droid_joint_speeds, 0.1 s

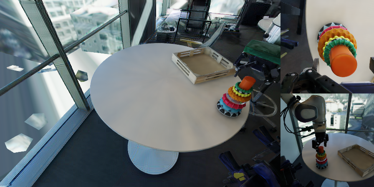R joints -14 -3 5 -148 1 146 68, 440 -73 176, 1 0 -100, 98 22 1, 87. Camera 283 505 537, 61 -33 -72, -48 -88 0

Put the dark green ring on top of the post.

[-0.01, -0.27, -0.08, 0.20, -0.04, -0.46, -0.06, 0.00]
